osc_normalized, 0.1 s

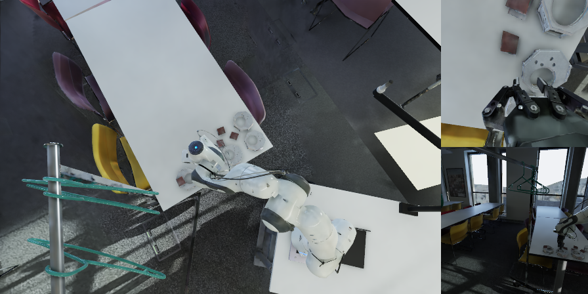R 630 -277 52, -1 1 -100, -83 56 1, 50. Camera 469 -36 1442, 6 -25 -97, -98 -22 0

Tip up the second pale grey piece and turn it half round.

[0.001, 0.000, -0.029, 0.000, 0.000, 0.000, -0.14]
